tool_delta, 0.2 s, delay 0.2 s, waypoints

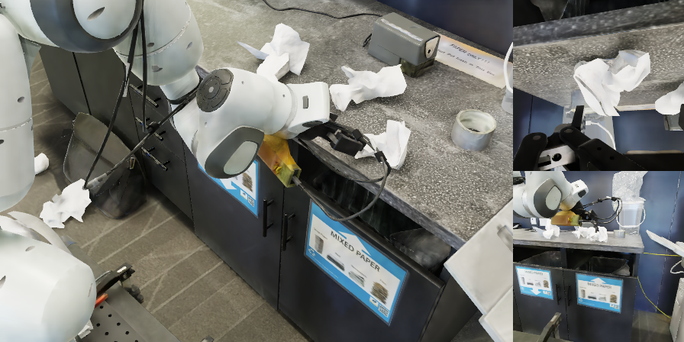R 179 654 775, 70 58 40, -50 0 87, 88. Camera 752, 0 70 71, 100 0 0

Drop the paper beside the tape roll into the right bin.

R519503563504486503499
